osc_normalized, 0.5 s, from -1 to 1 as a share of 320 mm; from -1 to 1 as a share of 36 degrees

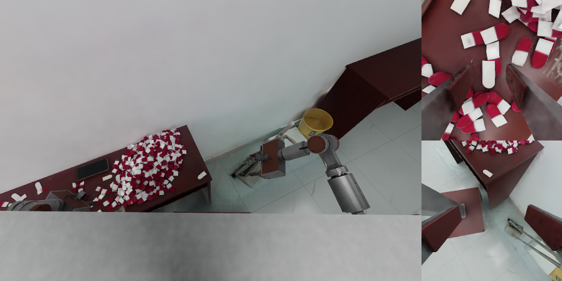R 389 -183 199, 9 56 -82, 99 -17 -1, 84. L 256 605 45, 31 -16 -94, -48 -87 -1, 42. Base. Camera 63 -1 974, 51 1 -86, 1 -100 -1

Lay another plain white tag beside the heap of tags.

[0.000, 0.000, 0.000, 0.000, 0.000, 0.000, -1.00, -0.035, 0.020, -0.059, -0.003, 0.001, -0.010, -0.02, 0.000, 0.000, 0.000]
